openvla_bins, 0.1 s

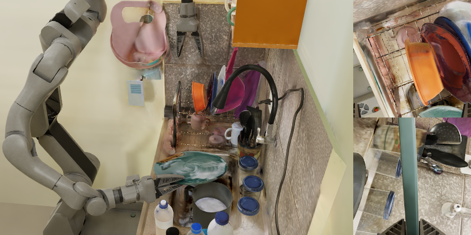R 18 246 1378, 94 -18 29, -7 -93 -37, 12. L 63 -289 1628, 7 90 43, 90 13 -42, 108. Camera 1246, 0 -83 -56

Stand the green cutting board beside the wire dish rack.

129 117 129 140 125 125 0 126 129 120 119 105 113 215
